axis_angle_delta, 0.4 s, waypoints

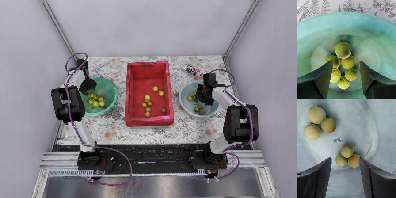R 325 -311 76, 40 -12 -91, -30 -95 -1, 54. L 411 400 78, 25 32 -91, 80 -60 1, 49. Camera -167 17 956, 50 0 -86, -1 -100 -1

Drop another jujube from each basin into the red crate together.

right position: 0.0 -0.3 -5.1; rotation: -0.09 0.10 0.99 6.2; gripper: 5.4
left position: 0.0 1.0 -5.3; rotation: 0.12 0.15 -0.98 5.4; gripper: 5.0
